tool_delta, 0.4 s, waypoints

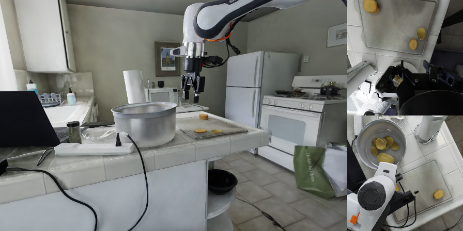R 70 91 736, -5 100 6, 45 8 -89, 69. Camera 243, -1 21 98, 100 3 0

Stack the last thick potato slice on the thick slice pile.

R547522600492502494501
